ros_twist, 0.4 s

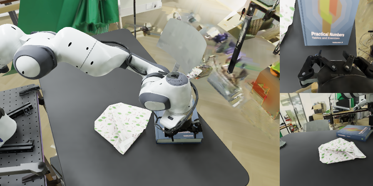R 744 -340 76, 16 -9 -98, 93 -31 19, 88. Camera 384 -771 909, 24 65 -72, 94 -35 0

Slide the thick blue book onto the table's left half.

twist: {linear: {x: 0.000, y: 0.000, z: -0.001}, angular: {x: 0.00, y: -0.01, z: -0.01}}
gripper: {position: 0.088}
